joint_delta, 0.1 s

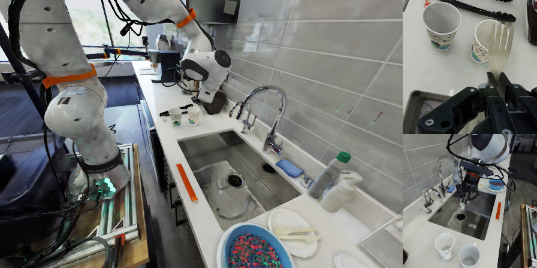R joints -4 -4 16 -140 60 132 44, 462 223 406, 3 66 -75, 97 18 19, 11. Camera 159 -518 746, 33 75 -57, 93 -37 5

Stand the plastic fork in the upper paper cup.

R523539522529561530549489
